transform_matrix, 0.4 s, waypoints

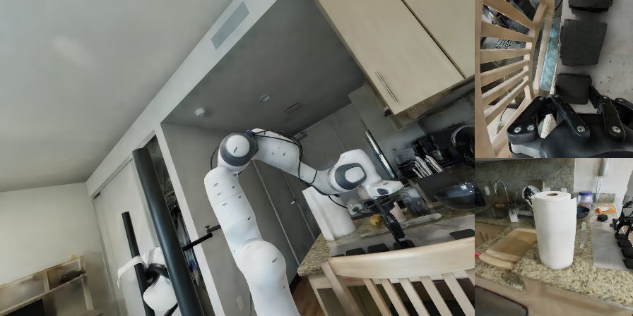R 473 -88 23, 0 1 -100, 75 67 0, 51. Camera -203 -599 346, 41 89 22, 87 -31 -38
matrix: -0.666 0.746 0.000 0.473 0.746 0.666 0.005 -0.088 0.004 0.003 -1.000 0.023; gripper: 0.051

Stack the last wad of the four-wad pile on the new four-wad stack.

matrix: -0.667 0.745 0.001 0.474 0.745 0.667 0.005 -0.088 0.003 0.004 -1.000 0.024; gripper: 0.044
